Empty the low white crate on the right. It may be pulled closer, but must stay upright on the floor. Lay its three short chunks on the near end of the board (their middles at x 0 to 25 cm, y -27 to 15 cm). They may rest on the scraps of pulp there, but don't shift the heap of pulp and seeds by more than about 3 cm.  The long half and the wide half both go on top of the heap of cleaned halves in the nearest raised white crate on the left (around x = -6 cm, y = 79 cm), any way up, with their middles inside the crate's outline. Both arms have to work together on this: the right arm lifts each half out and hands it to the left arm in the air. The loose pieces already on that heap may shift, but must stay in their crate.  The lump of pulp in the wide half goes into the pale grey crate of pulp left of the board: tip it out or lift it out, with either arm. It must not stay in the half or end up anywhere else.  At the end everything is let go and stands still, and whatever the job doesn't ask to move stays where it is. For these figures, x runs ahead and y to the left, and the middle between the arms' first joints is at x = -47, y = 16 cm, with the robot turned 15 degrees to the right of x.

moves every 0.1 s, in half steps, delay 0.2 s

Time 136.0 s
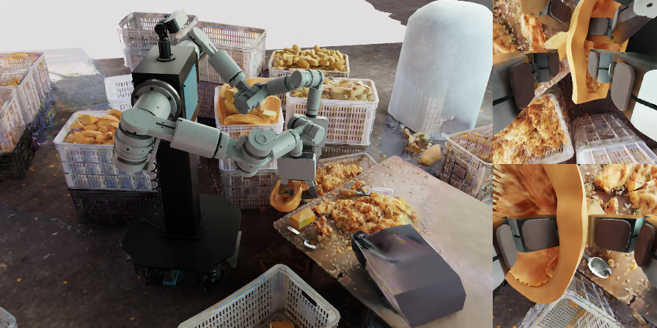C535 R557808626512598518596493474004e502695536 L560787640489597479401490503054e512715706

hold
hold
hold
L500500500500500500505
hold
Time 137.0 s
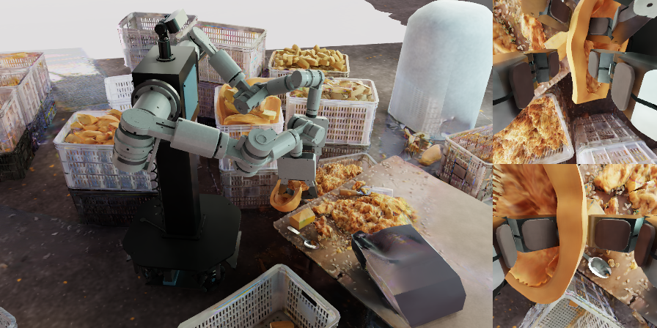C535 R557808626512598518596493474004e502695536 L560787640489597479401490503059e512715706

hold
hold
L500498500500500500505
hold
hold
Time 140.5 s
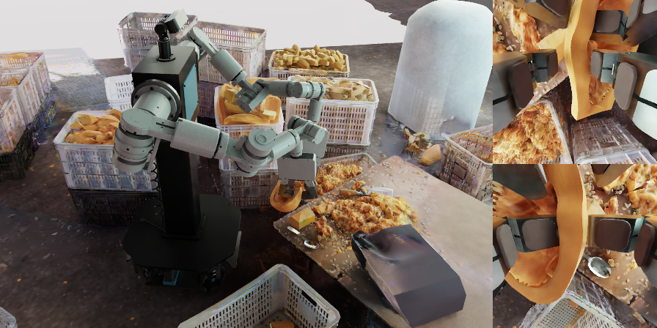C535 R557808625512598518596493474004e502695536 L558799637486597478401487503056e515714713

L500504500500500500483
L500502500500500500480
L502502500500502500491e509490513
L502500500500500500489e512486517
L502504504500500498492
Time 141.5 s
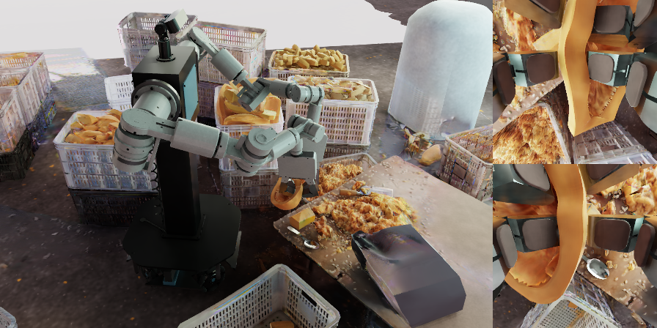C535 R558806627513597520596492473004e502695536 L557803637486597479401487504010e517713717

L498510502
L498506500
L498506498500500502490
L498508498500500502493
L498506498500500500495
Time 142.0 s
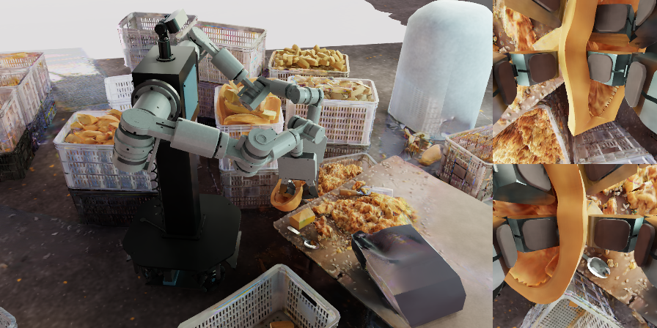C535 R558807627513597519596493473004e502695536 L557805637486597479401487504009e517712718

L498506498500500500495
L498506498500500500495
L498506498
L496506498
L498504498
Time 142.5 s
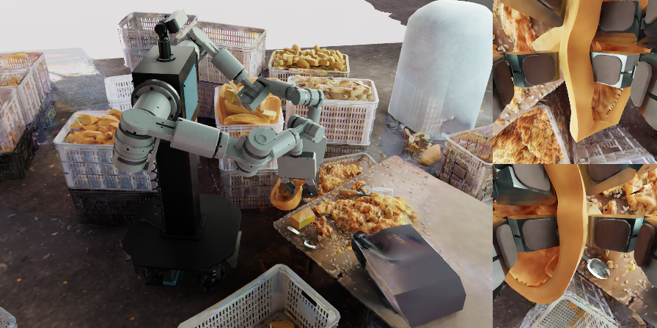C535 R558807627513597519596493474004e502695536 L558806637487597479401487503005e517712717

L498504498
L498506498
L498506498
L496506498
L496506498
L498506498
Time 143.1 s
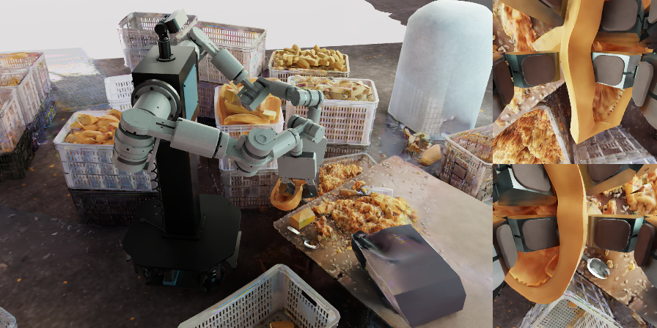C535 R558807627513597519596492474004e502695536 L558807636487597479401487504005e517713717

L498504498
hold
hold
hold
hold
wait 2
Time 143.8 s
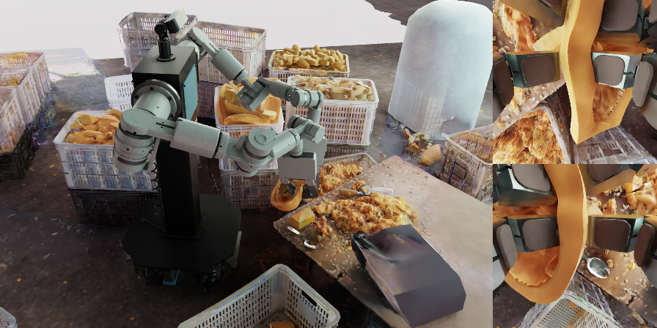C535 R558807626513597519596493474004e502695536 L558807636487597479401488504005e517713717

hold
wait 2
R500498500500500500514
R498494500
R498488498500500500506
R500484496500500500492
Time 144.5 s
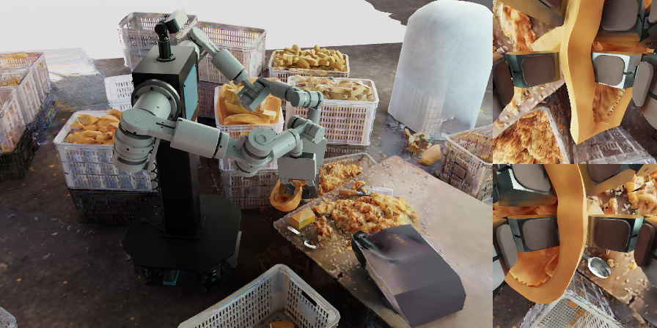C535 R558806627513597519596493474018e502695536 L557809637487597480401487503005e517712717

R499480494
R499478494500500500506
R500476496500500500516
R498474496500500500508
R497474494500502500517
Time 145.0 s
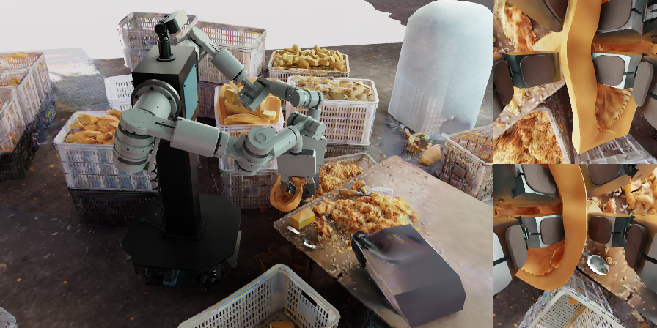C535 R556802626512597519596493475021e502693534 L557808636487597479401487504005e517712717

R500472496500502500518
R500472496500500500525
R497472494500500498520
R497472494500500498507
R497472494
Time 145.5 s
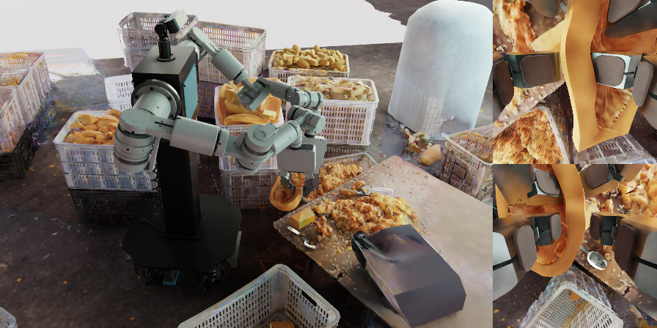C535 R556795625512597519596493474058e503689532 L558808636487597479401487503005e517713718

R499472492500500500535
R499472494500500500533
R500484496500500500511
R500494498
hold
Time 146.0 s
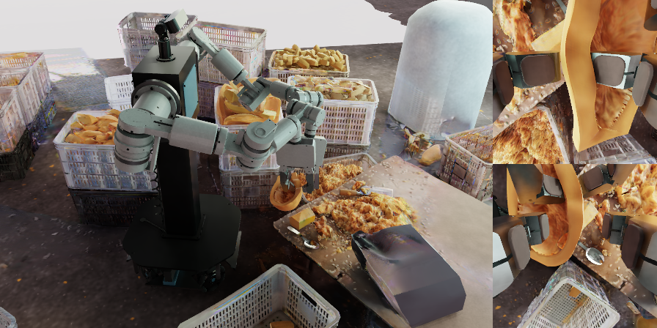C535 R555789623513597519596493474090e504687530 L558808636487597479401487503005e517713718

hold
hold
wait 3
L510502519508498497496e501492494
L539498568527496489496e506478479
L577478627548490479496e513458465
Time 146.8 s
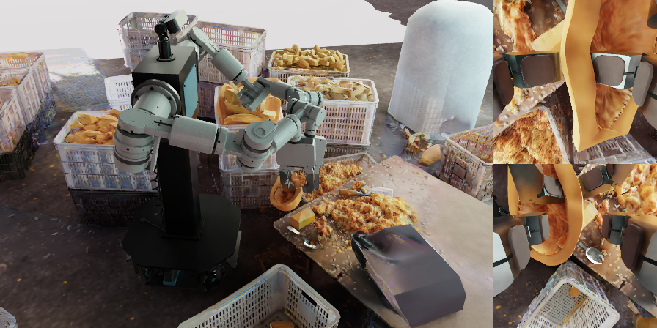C535 R555789623512597519596493474089e504686530 L558808638487597481401487502005e518710716

L611436668563484468496e514442454
L633384688570480455496e513434448
L628338676565476449496e507436451
L612308654559474448496e503436451
L579320611546478455496e500444458
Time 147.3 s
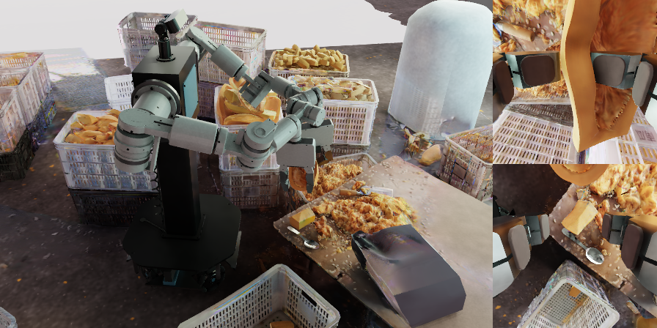C535 R555789623512597519596493474089e504686530 L586786682518591537404524487005e520699706

L540384558525486471496e499466474
L512454519509494489496e499486490
L502490504
hold
hold
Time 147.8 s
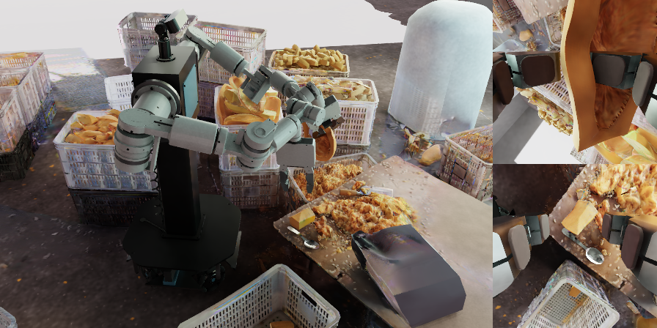C535 R555789623512597519596493474089e504686530 L597760697531575558413547485005e520691700

hold
L502500504e500502500
L506504516504496496496e498510502
L509510533507492491496e496518502
L515514551509488487496e495528507
L516516563510486483496e493538507
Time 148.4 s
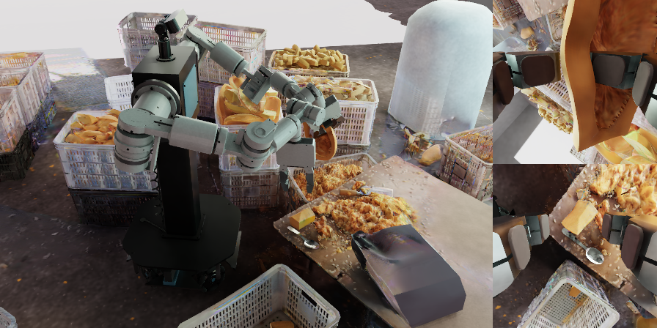C535 R555789623512597519596493474089e504686530 L598761700532573561415551484005e520693700

L518516577516484480496e489544507
L517516587520482478496e486548503
L513514591521482474496e483554508
L511512593523484472496e479562512
L507506594525488471496e475566515
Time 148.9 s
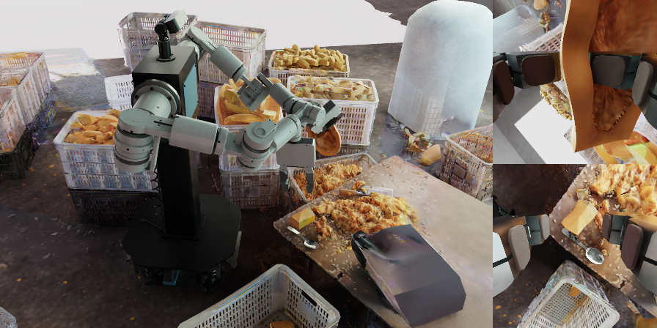C535 R555789623512597519596493474089e504686530 L604763721535555576431570481005e516704702

L503500588529492469496e472568517
L500496578531496467496e467568513
L496492565531500469496e463566514
L493494547531504471496e461564512
L493490531531510469496e457564512
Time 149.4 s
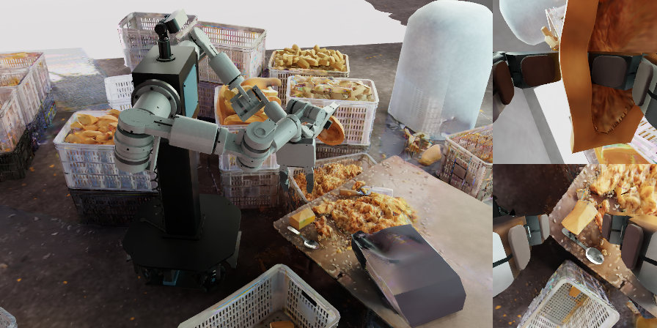C535 R555789623512597519596493474089e504686530 L606761742542521588457590499004e509721706

L493490513531516471496e453564517
L489496495530520475496e451560517
L486502479526524479496e452556519
L485510467524526481496e452552519
L484518457522528484496e453546513
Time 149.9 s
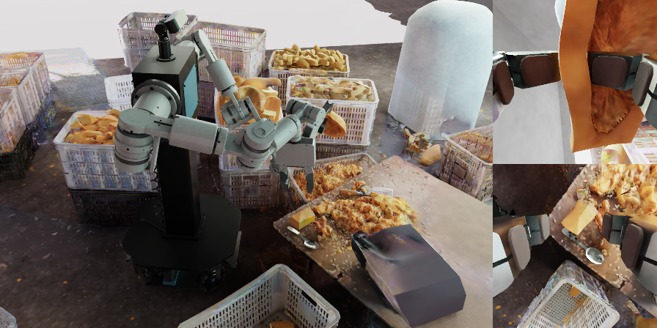C535 R555789623512597519596493474089e504686530 L604757743556484581486595528004e497736709

L480520446519530488496e453542515
L478524442515528490496e457538516
L479528446513526493496e461530508
L481526448512524495496e467526511
L482524458508520497496e473520511
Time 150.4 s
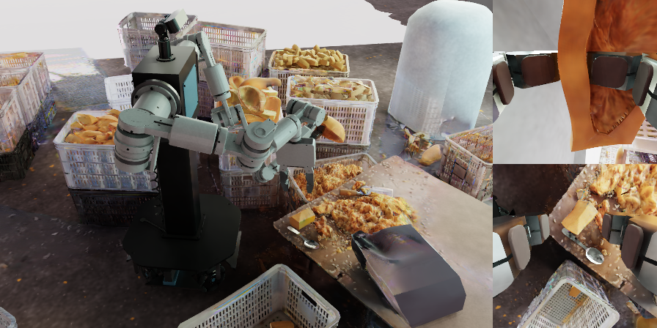C535 R555789623512597519596493474089e504686530 L600761729572464559508589545004e486746713

L485520469506514499496e481514510
L490512483502508500496e488508503
L497504492e496502498
hold
hold
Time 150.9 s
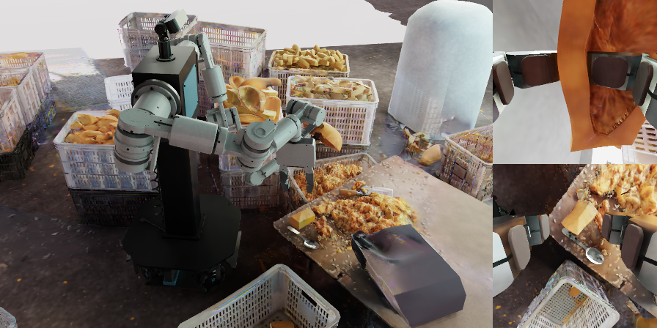C535 R555789623512597519596493474089e504686530 L597766723578461550514587547004e481750715

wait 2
L500500500502500500496e502498496
L504502500506496503496e501498494
L510502497511494511496e504496496
L513502493516490517496e504498502
L517504490520490518496e505494491
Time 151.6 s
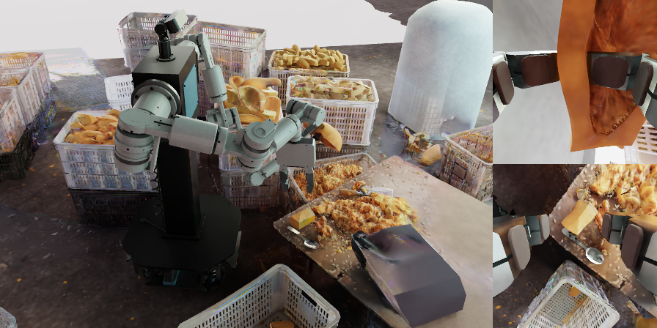C535 R555789623512597519596493474089e504686530 L598766722578462550509585551004e482749713

L519504490524488522496e509492487
L521504490529486525496e509492489
L525504487529486527496e509490485
L527504485531484529496e510490483
L525504485533486529496e510488481
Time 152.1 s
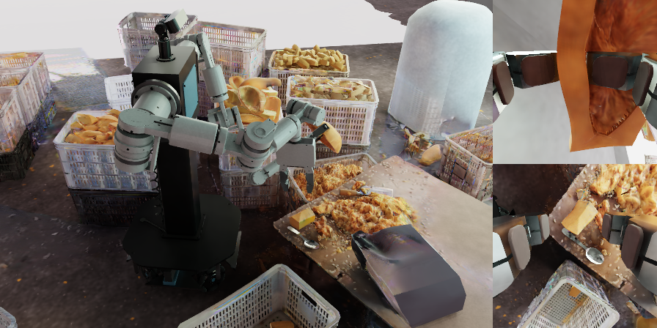C535 R555789623512597519596493474089e504686530 L604767720580467551484569570004e484748713

L524504483533486529496e511490487
L525504485531488529496e509490487
L524504483531490529496e509492493
L521504486529490525496e509490489
L519502486526492523496e508488483
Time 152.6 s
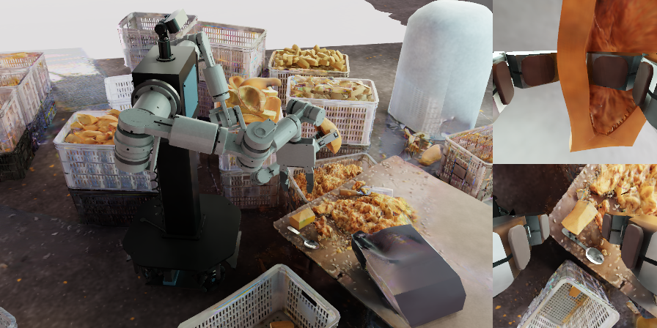C535 R555789623512597519596493474089e504686530 L610769716582475552459537583004e486745710

L517502486524494520496e507492489
L515502488520494516496e505492487
L511500491513496513496e503494490
L505500493507498507496e502498500
Le502498496
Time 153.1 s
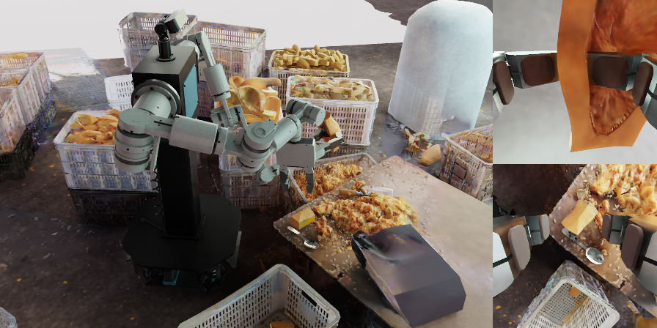C535 R555789623512597519596493474089e504686530 L615770712583479552450513585004e488744708

hold
hold
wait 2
L498502502498498500496e500500498
L495508509492496501496e500500498
L489518515482492504496e498502502
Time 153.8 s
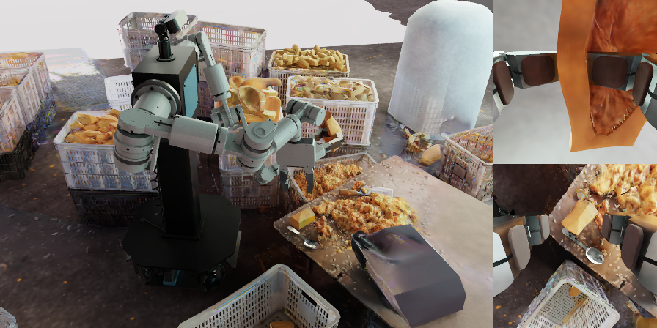C535 R555789623512597519596493474089e504686530 L615770712583479552449511585004e488743708

L482532522473486507496e498502500
L474544525465482510496e496502498
L468558519457480512496e494504501
L461570510451480515496e494504501
L453578497445480518496e494504501
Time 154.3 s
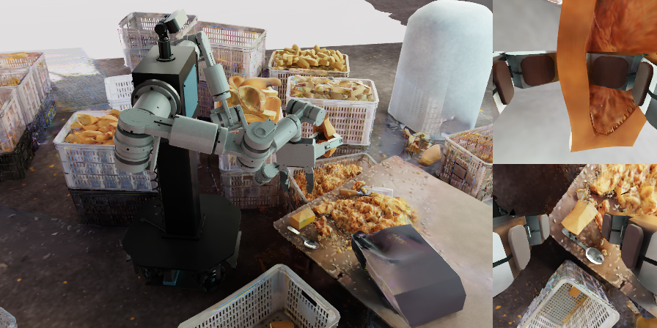C535 R555789623512597519596493474089e504686530 L609780718575501566436528572004e487744707

L448584481444480520496e494504499
L443586457440480520496e493502495
L439582434438484522496e493502495
L439568416438488522496e492504497
L439556398438490522496e492504497
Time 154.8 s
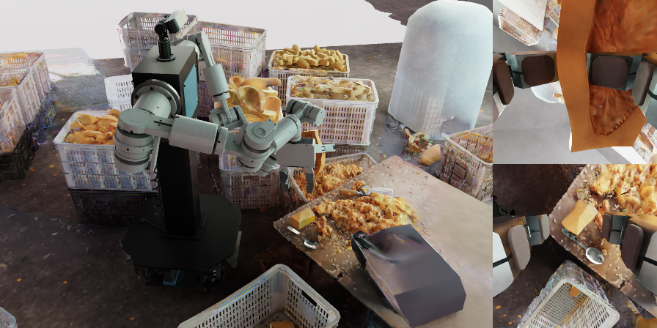C535 R555789623512597519596493474089e504686530 L594802710558550564419544538004e486744706

L442538383440494520496e493502495
L445516377441496518496e494502497
L452498378445500516496e493502495
L458484386451502513496e494502497
L461472393455502511496e494502497
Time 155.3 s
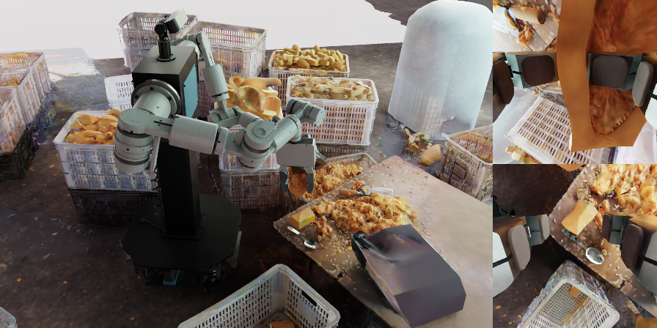C535 R555789623512597519596493474089e504686530 L579810680542586528409541510004e484745705

L469464409461504508496e496502496
L477464428468504505496e496502496
L483470447478504504496e498500496
L489482471488502503496e500500498
L497494490e500500500
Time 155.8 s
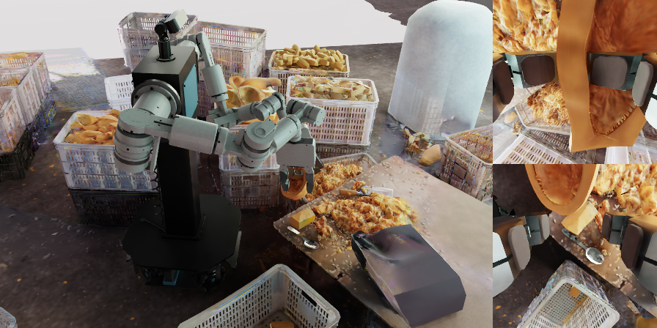C535 R555789623512597519596493474089e504686530 L571802658536593498407536501004e483745705

hold
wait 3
R497502506502500498490
R491504513502500496490
R486504518501500494493
R482504520503500492492
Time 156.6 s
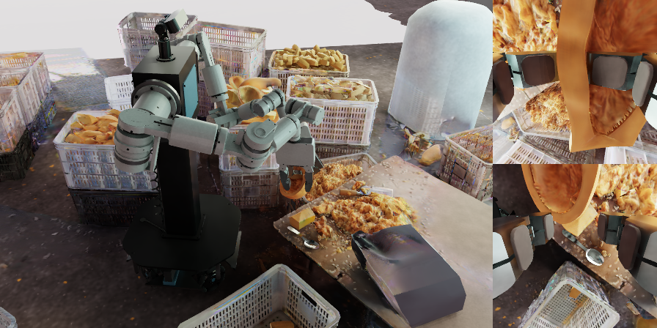C535 R554788625514597520596491474079e504687529 L571801657535594496406535501004e483745704

R482504520503498492490
R482506518501498492494
R482506520503500492496
R482504520503500492491
R484504518501498492496
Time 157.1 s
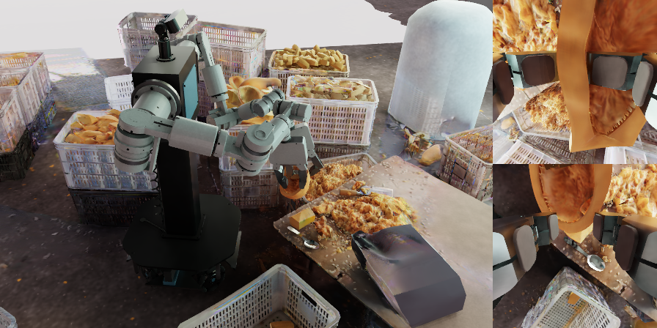C535 R550789630522595522595485474047e503688527 L571801657535594496406535501004e483745704

R482504520503498492492
R482504520503500492494
R480504522503498492493
R484506522503498492494
R486508521503500492500
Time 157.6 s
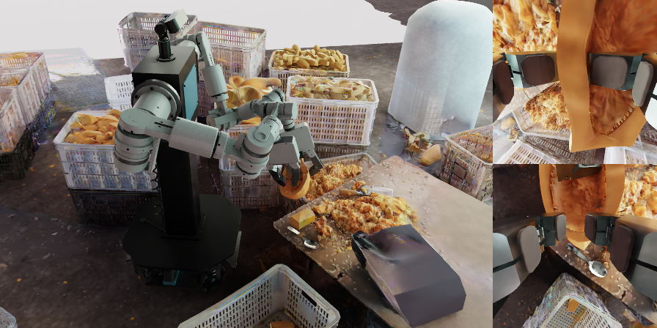C535 R546790635529592525594477473036e503691527 L571801657535594496406535501004e483745704

R488510521503500490500
R488510523503498490494
R490510523503498490490
R490512523503498492500
R490512525503498492500
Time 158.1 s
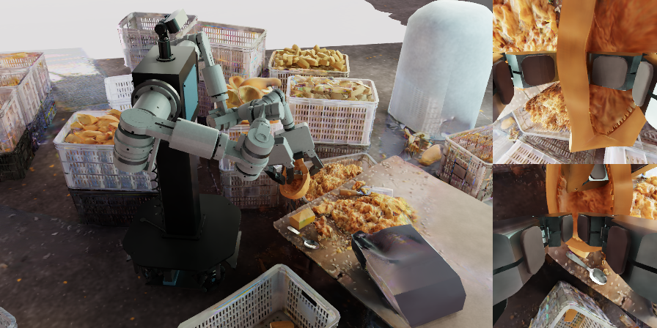C535 R544792640538588528591470472017e502693528 L571801657535594496406535501004e483745704

R490512525503500490495
R488512525503500490491
R488512525503498490500
R490512523503498492500
R490514521501498494500
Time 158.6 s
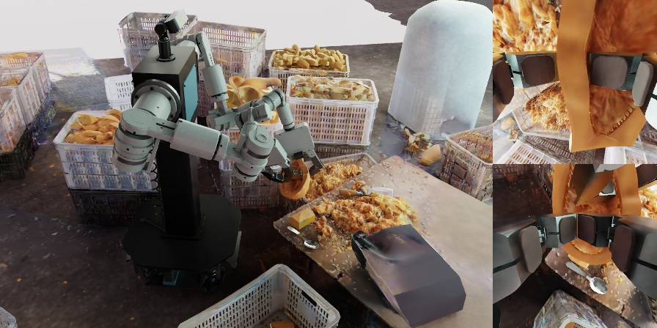C535 R542795647546584530588462472011e501697531 L571801657535594496406535501004e483745704

R495518513
R499522508
R500516504500500498500e492522501
R500512502e492520499
R500516502
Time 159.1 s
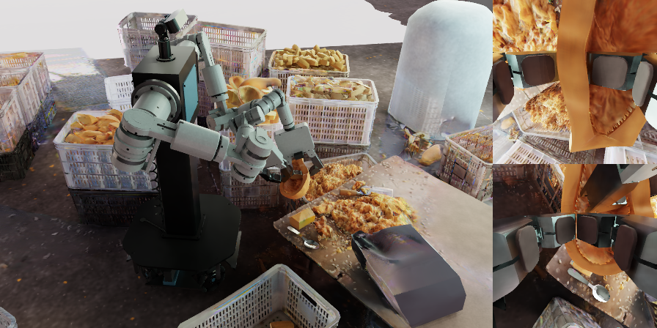C535 R541799650548582531587459472011e500701534 L571801657535594496406535501004e483745704

R502516502
R504514502
R504512502
R504512500
R502508500
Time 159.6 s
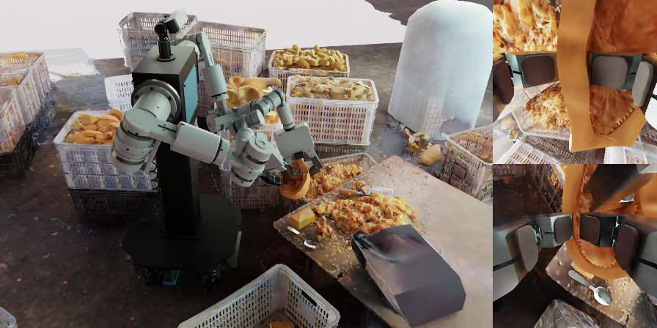C535 R542803651548582532587459472011e499704534 L571801657535594496406535501004e483745704

R502506500
R502508502e494516497
R504508502e492518497
R502508502
R502506500
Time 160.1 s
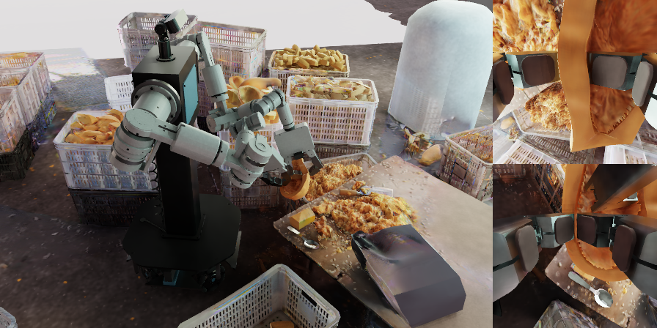C535 R542805652548581532587459473010e498706534 L571801657535594497406535501004e483745704

R502504500
R502504500
R502506500
R502506500
R502504500
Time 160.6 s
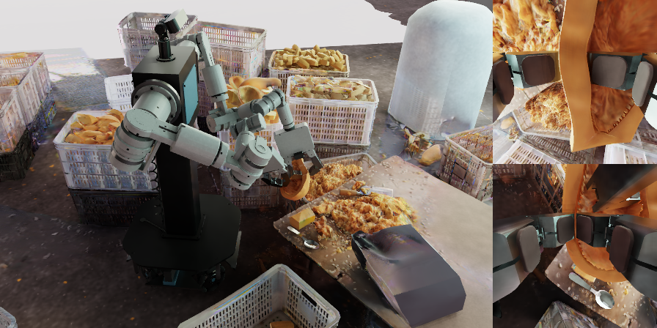C535 R543806652548581532587459472009e497707535 L571801657535594497406535501004e483745704

R500504500
R502504502e494514497
R502504500e494516497
R500504500
R500504500
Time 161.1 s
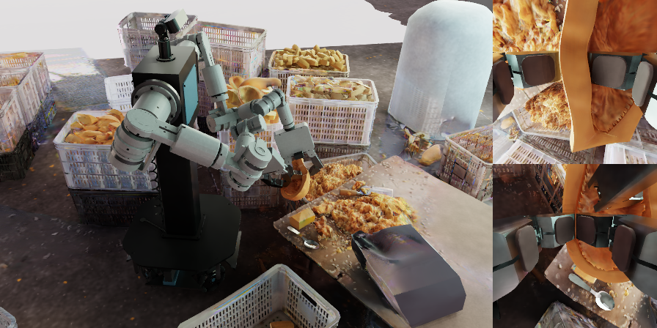C535 R543807652548581532587459472011e497709535 L571801657535594497406535501005e483745704

R502506500
R502506500
R502504500
R502504500
hold
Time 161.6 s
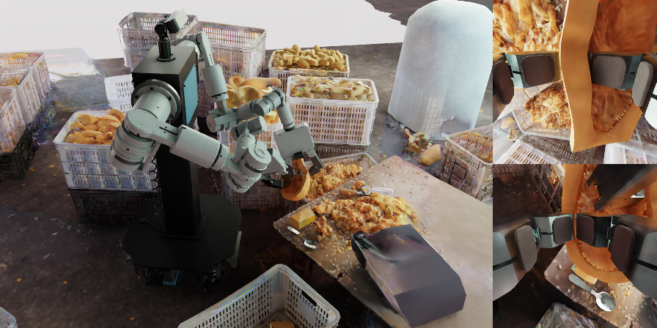C535 R543808652548581532587459472010e496710534 L571801657535594497406535501005e483745704

hold
hold
hold
hold
hold
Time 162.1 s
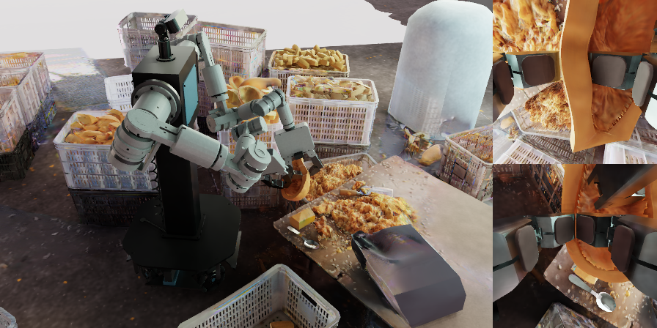C535 R544808652548581532587459472010e496710534 L571802657535594497406535501005e483745704

hold
hold
hold
hold
hold
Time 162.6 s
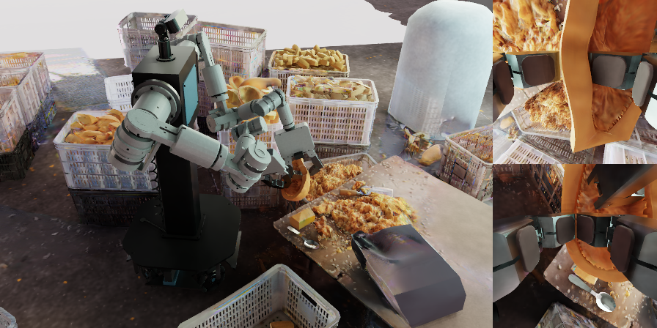C535 R544808652548581532587459472010e496710534 L571802658535594497406535500005e483745704

hold
hold
hold
hold
hold
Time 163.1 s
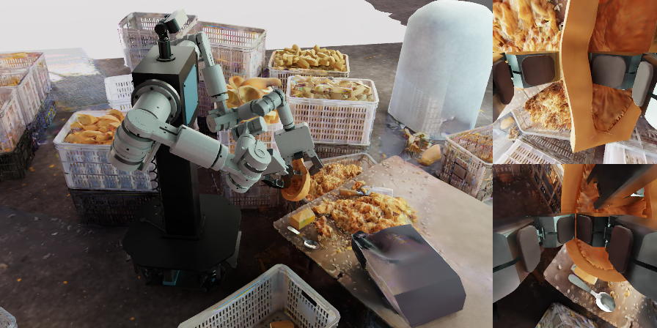C535 R544808652549581532587459472009e496710534 L571802657535594497406535500005e483745704

hold
hold
hold
hold
hold
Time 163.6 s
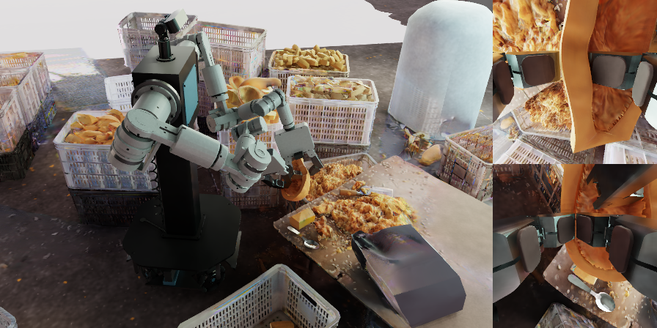C535 R544808652549581532587459472008e496710534 L571802658535594497406535500005e483745704

hold
hold
hold
hold
hold
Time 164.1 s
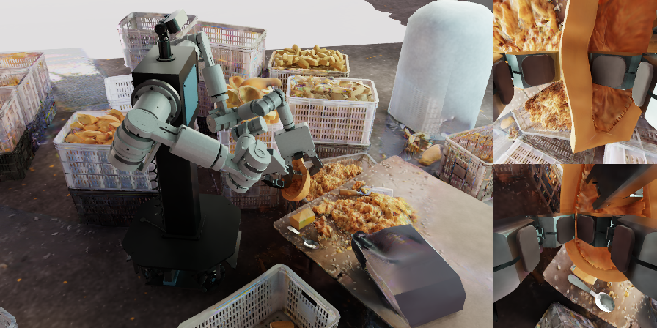C535 R544808652549581532587459472009e496710534 L571802658535594497406535500005e483745704

hold
hold
hold
hold
hold
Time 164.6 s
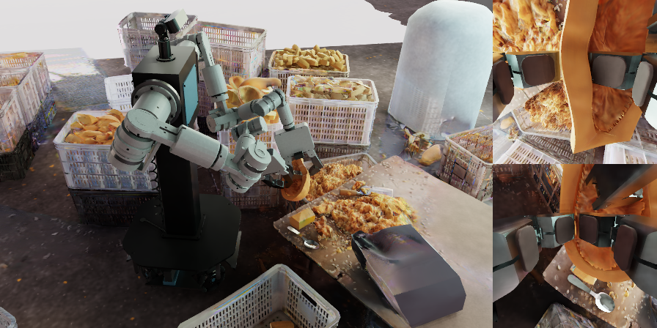C535 R544808652549581532587459472011e496710534 L571802658535594497406535500005e483745704

hold
hold
hold
hold
hold
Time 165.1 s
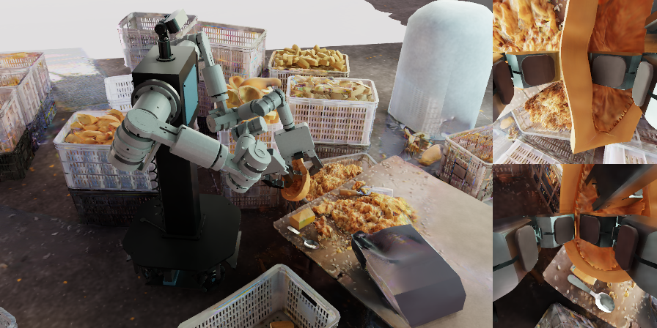C535 R544808652549581532587459472010e496710534 L571802658535594497406535500005e483745704

hold
hold
hold
hold
hold
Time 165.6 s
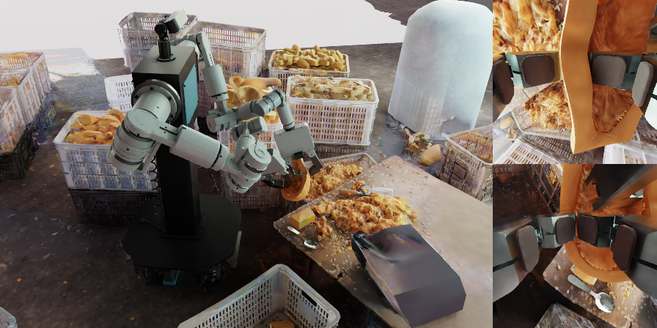C535 R544808652549581532587459472010e496710534 L571802658535594497406535500005e483745704

hold
hold
hold
hold
hold
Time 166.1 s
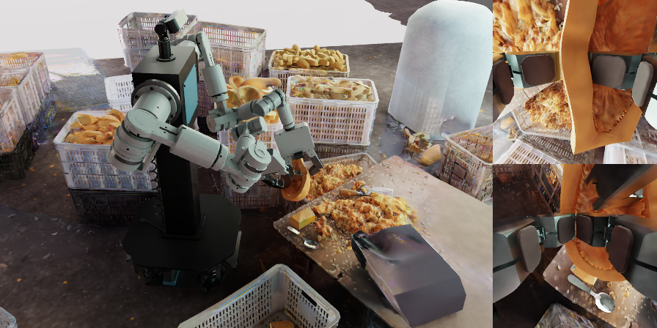C535 R544808652549581532587459472009e496710534 L571802658535594497406535500005e483745704

hold
hold
hold
hold
hold
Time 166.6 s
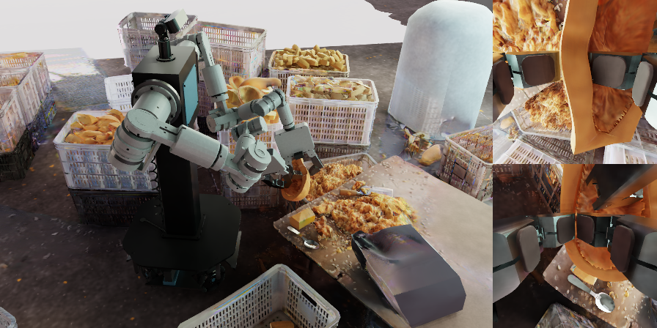C535 R544808652549581532587459472008e496710534 L571802658535594497406535500005e483745704

hold
hold
hold
hold
hold
